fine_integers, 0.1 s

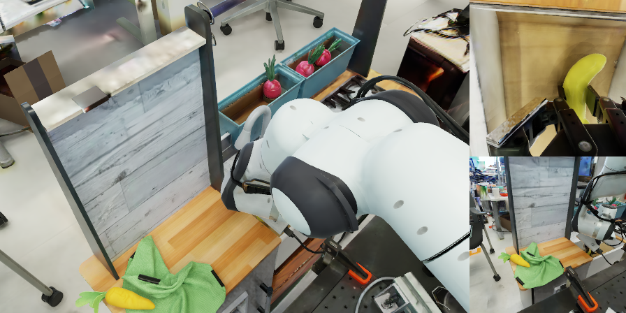R 583 -218 -73, 15 -9 -98, 98 13 14, 27. Camera 182 290 910, 48 -43 -76, -67 -74 0
58344,-21787,-7259,19687,22194,564,2743

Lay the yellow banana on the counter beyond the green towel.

57725,-21791,-2841,19693,22244,546,0
